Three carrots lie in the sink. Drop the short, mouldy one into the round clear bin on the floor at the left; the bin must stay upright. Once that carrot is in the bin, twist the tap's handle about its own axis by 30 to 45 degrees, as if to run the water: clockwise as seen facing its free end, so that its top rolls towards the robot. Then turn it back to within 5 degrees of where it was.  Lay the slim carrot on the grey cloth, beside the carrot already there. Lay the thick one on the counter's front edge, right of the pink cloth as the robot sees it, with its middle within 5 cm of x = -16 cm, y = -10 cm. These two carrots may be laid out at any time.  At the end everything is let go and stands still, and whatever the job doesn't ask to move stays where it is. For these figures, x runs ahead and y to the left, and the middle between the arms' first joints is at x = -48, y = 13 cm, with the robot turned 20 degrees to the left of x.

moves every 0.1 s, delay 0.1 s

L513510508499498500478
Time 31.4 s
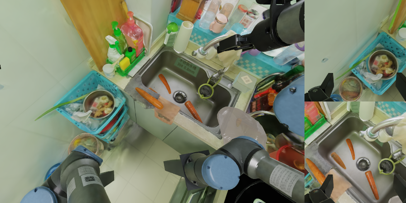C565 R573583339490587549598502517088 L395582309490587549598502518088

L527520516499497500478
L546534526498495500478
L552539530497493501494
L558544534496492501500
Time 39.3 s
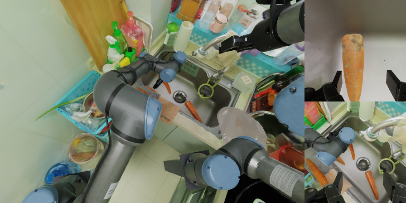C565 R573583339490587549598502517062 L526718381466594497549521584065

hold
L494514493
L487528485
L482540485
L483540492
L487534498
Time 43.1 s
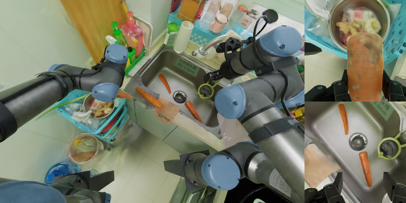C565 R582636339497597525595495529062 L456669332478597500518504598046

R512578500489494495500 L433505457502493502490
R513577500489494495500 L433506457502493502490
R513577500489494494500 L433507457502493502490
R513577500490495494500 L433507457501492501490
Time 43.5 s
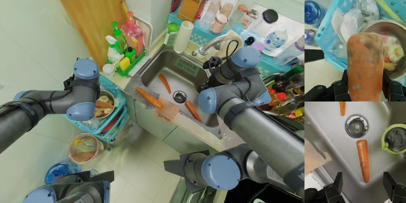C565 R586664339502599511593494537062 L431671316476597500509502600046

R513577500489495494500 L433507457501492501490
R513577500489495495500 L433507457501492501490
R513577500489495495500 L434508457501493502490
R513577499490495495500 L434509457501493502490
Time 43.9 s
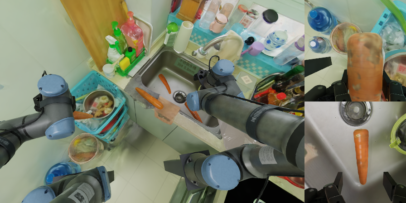C565 R590689340508600499590493543062 L410674302474597499500501600046

R511565498493496496500 L443508463501494501490
R509554498495498497500 L452506468501494501490
R505530499 L474503483501497501490
R503513499 L489501493
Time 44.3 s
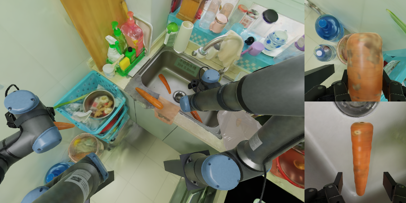C565 R594713339513599490588493548062 L388677289473596497492500600046

hold
hold
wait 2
R503518500 L489512493499501498490
R506537498 L478524486497501497490
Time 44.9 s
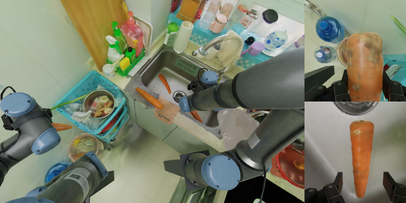C565 R594714339513599491588493547062 L388677289473596498492500600046

R508551496 L466546483495500496490
R507551494 L464558487495498497490
R506541495 L469570483499498500490
R504531496 L476568480504500503490
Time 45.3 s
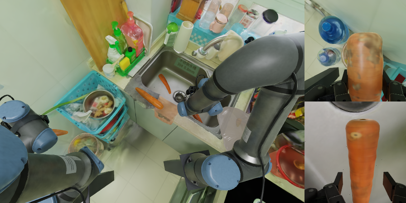C565 R597730338513599491588493547062 L377693284476597493492505600046

R502515498 L489545483505501503490
R501507499 L495537491503500502490
L498536497
L500532497
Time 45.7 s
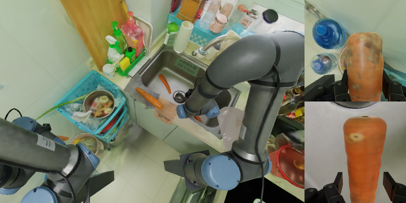C565 R597736337513599491588493547062 L372711279473596498492500600046

L499513499
hold
hold
hold
R500500499500500500460 L499500500500500500540
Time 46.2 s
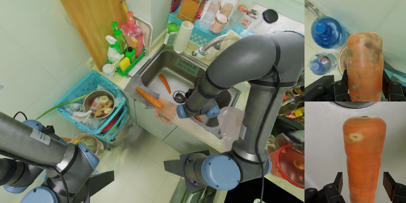C565 R597736337513599491588493547062 L372717278473596498492500600046

R500500500500500500460 L500500500500500500540
R500501500500500500460 L500500500500500500540
R500501500500500500460 L500499500500500500535
R499488500500500501460 L500499500500500500522
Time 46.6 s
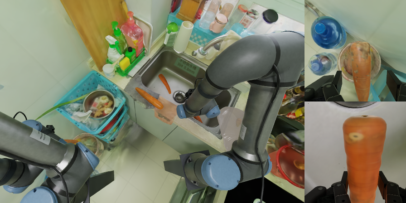C565 R597736337513599491588493547046 L372717278473596498492500600079

R499474501500500500460 L500499500500501500509
R492452503501498500490 L501483501
R486439505501497500490 L502466502499500499500
R475430506501493500490 L507446510497499498500
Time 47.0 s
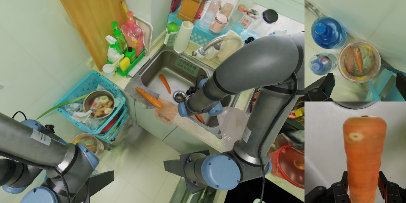C565 R596725337513599491587493549046 L372713279473596498493500600088

R482456505500495500490 L507460510497499498500
R477456506500492500490 L511452517495500497500
R475449501500491500490 L522448513499500498500
R466427500500487500490 L532429516503502501500
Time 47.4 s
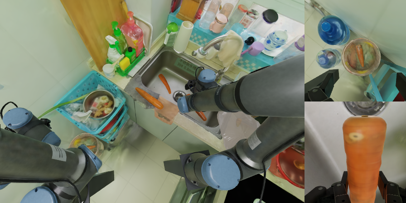C565 R587703339514599491582493557046 L377693284477597492492506600088

R471431485500486500490 L536445513505501503500
R474434474500485501490 L532458517504500504500
R480448452501486501490 L519480512502499503500
R483459440501487501490 L508491506
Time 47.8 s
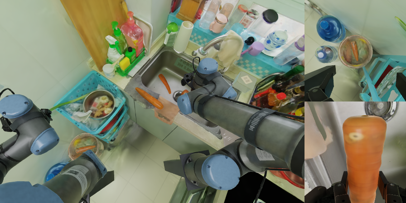C565 R578682332515599494572493569046 L387678288473596498492500600088

R490478428501487500490
R494487426501487501490
R498509443501491501490
R499524462500494501490
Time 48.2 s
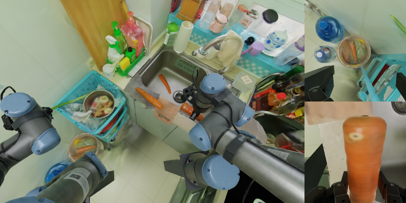C565 R574674305515599498558493581046 L388677289473596498492500600088

R500523483
R499509493
hold
hold
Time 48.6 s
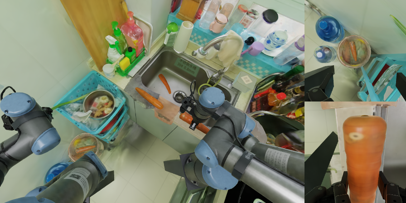C565 R574680300515599497556494582046 L388677289473596498492500600088

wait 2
R500508500
R500516500
R501519499
R500515499
R500508499
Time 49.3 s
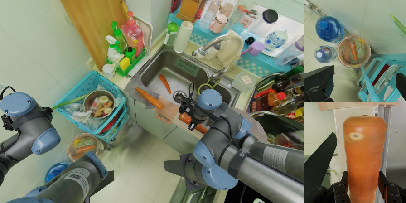C565 R574684301515599497556493582046 L388677289473596498492500600088

R500504499
hold
hold
R501501500500500500516
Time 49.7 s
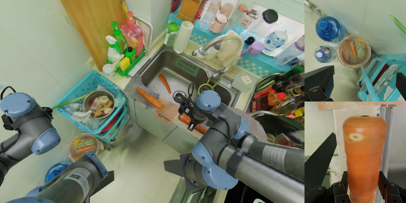C565 R574686301515599498556493582046 L388677289473596498492500600088

R501501500500500500516
R500487500500500500516
R499474500500500499510
R491459515498490500500
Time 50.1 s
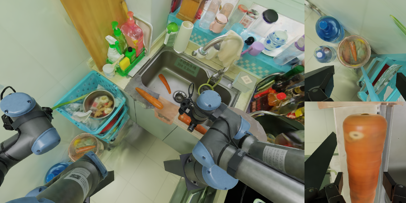C565 R574682300515599497556494582061 L388677289473596498492500600088

R486457528495481501500
R482471545492469502500
R481488551490464502500
R480505556490460502500
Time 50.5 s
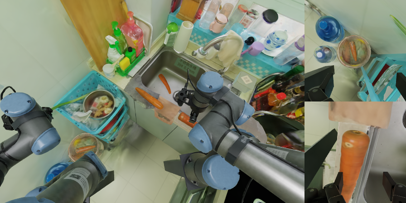C565 R568671314515599494527502596061 L388677289473596498492500600088

R479508556490460502500
R480515555491460502500
R479517556491460502500
R479521557491460502500
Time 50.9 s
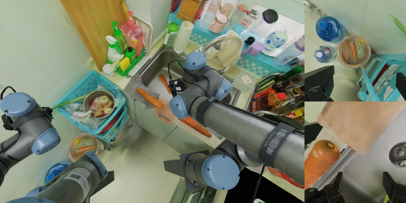C565 R562674332516598490482513598061 L388677289473596498492500600088

R479523557491460502500
R480526557492459503500
R480527556493459503500
R480528557493459503500
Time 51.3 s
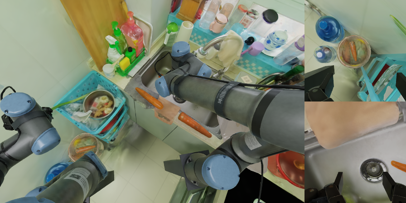C565 R554683352519598489436521574061 L388677289473596498492500600088

R481529557493460503500
R483529557493460504500
R485529557493460505500
R487528557493460506500
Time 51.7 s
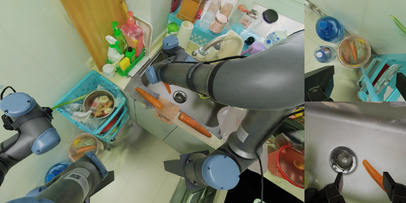C565 R547693373520598490407522530061 L388677289473596498492500600088

R489528558493460506500
R493530557494460507500
R495532557494460508500
R499537545495468507500
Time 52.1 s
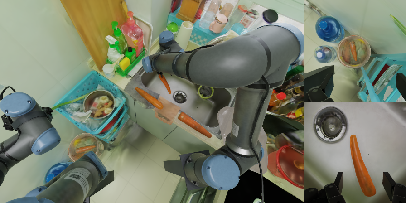C565 R543704394516598491403514479061 L388677289473596498492500600088

R501540534496476505500
R503528515498488502500
R502512507499495501500
hold
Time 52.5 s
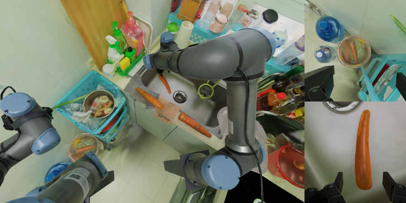C565 R543715405513599491412507452061 L388677289473596498492500600088

hold
R503518495500499500500
R504536489
R506551487500498500500
R506551490
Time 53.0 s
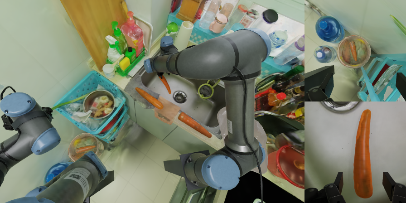C565 R544723403513599491413507452061 L388677289473596498492500600088

R506541494
R505531496
R503515499
R502507499
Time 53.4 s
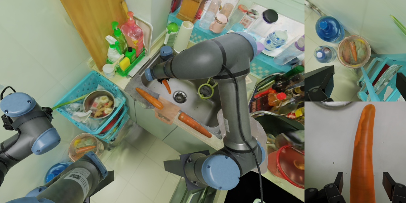C565 R546737400513599491413507451061 L388677289473596498492500600088

hold
hold
hold
R501501500500500500460
R501501500500500500460
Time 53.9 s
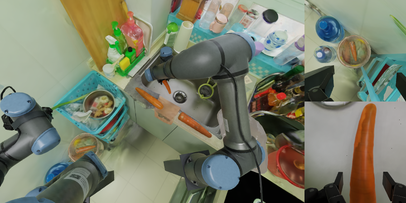C565 R546738400513599491413507451060 L388677289473596498492500600088

R500501500500500500460
R500501500500500500460
R499488500500500500462
R499475501500500500462
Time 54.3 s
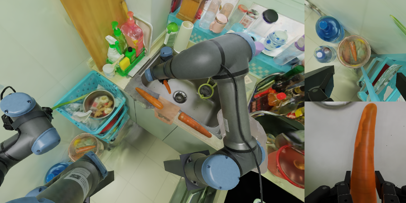C565 R546737400513599491413507451038 L388677289473596498492500600088

R496452495500498500462
R493440489500496500490
R487433474500491499490
R484435465500488499490
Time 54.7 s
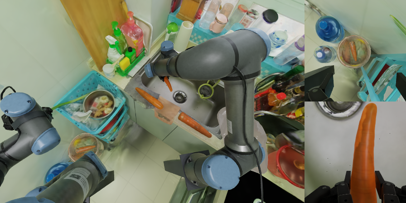C565 R544718396514599491416507447038 L388677289473596498492500600088

R478436458500485499490
R476437460499484500490
R469439462499484500490
R465440464499485500490
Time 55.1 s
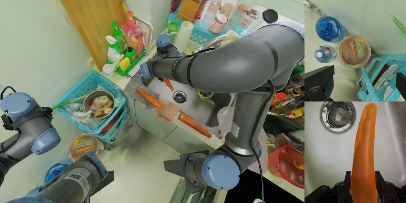C565 R536696381516598493428507431038 L388677289473596498492500600088

R456445466500486500490
R451449467501487501490
R445457467501489501490
R442461466501490502490
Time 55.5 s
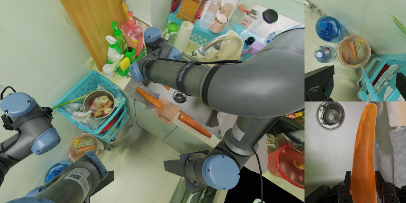C565 R519678369517598496440507420038 L388677289473596498492500600088

R452486474501493502490
R464508481501495502490
R483516491
R492507496
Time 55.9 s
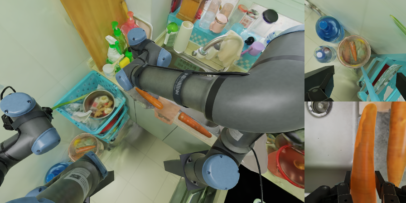C565 R504677361515599498446507416038 L388677289473596498492500600088

hold
hold
R500512500
R500524501
R501527500
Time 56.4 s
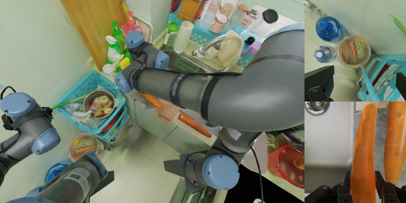C565 R504679361515599498446507416038 L388677289473596498492500600088

R500520500
R500509500
R500504500
hold
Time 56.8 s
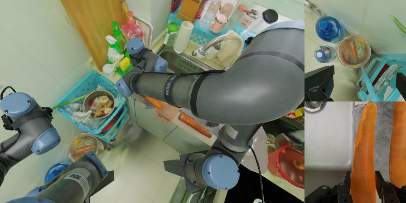C565 R504686361515599498446507416038 L388677289473596498492500600088

hold
R500500500500500500514
R500499500500500500509
R499488500500500500509
